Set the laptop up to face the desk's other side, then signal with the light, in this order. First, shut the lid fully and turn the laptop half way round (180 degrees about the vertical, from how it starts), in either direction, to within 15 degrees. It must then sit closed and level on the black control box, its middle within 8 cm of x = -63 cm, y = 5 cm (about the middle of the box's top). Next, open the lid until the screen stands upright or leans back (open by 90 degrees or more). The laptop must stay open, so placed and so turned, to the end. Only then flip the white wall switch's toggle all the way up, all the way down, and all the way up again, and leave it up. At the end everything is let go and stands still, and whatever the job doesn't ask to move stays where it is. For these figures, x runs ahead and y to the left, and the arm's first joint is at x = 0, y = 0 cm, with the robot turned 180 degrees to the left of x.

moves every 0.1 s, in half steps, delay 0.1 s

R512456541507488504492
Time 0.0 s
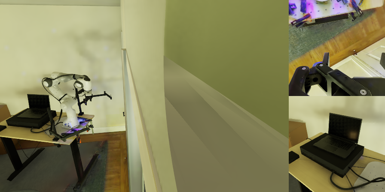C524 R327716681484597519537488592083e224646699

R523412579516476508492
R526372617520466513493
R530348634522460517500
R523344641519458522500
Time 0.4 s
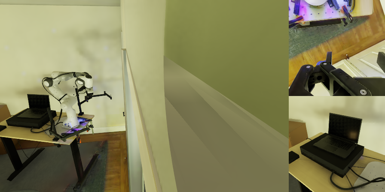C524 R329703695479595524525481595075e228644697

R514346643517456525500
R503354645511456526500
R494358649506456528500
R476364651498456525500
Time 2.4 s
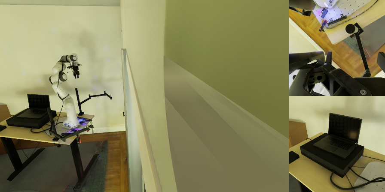C524 R255671788509594468427528562075e241640701

R344572556511470490500
R339572550511474498500
R332572546511474505500
R325572539508476513500
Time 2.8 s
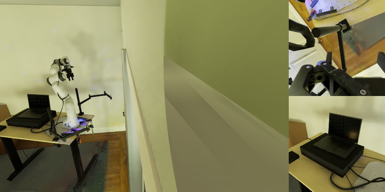C524 R231681796520595476418529549075e236641701

R323572533506476516500
R323570523501478520500
R322568518500480522500
R319562507499480523500
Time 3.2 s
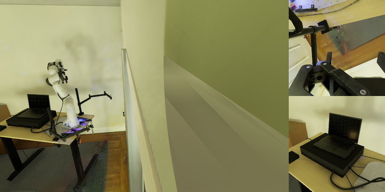C524 R203694799517597481410523537075e232643703

R318556501500480522500
R319556492500482519500
R318560487499480516500
R326562482497480515500
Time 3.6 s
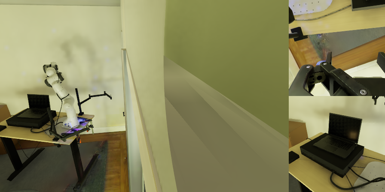C524 R175703796507598480404512526075e225646705

R332562479497480515500
R356554483498482513500
R377544484498482511500
R404530490499486509500
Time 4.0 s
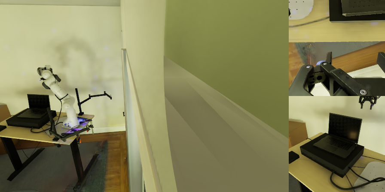C524 R151713789501597477402505517075e216652706

R423522493500488507500
R436516496500490507500
R439514494499492509500
R455508499500494507500
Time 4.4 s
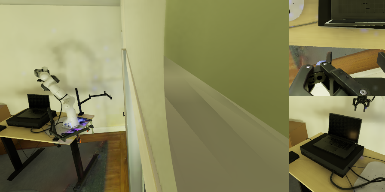C524 R140717786500597476401503512075e210656707

R470504506499496504500
R482500512
R489498514
R492496512
